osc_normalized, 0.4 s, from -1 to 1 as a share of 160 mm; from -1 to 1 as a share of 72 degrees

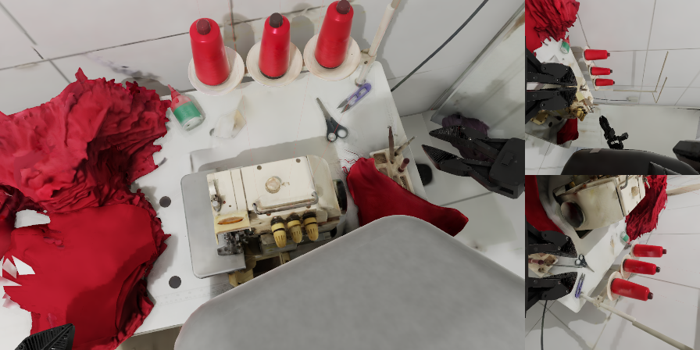R 353 -327 203, 66 57 -49, 71 -69 14, 25. L 149 291 324, 64 -76 -9, -77 -64 0, 0. Camera 148 31 856, 29 -6 -95, -19 -98 0

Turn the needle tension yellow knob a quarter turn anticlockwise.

[-0.280, 0.436, 0.138, 0.153, -0.083, 0.092, 0.48, 0.000, 0.000, 0.000, 0.000, 0.000, 0.000, 1.00]
